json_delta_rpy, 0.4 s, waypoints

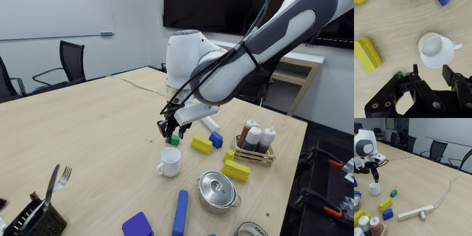R 617 315 152, 3 1 -100, 24 97 1, 48. Camera 338 633 534, 54 -62 -57, -73 -68 5

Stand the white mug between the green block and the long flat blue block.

{"arm": {"position": {"x": -16.1, "y": -7.5, "z": 7.3}, "rotation": {"roll": -0.4, "pitch": 2.0, "yaw": 0.0}, "grip": 0.54}}
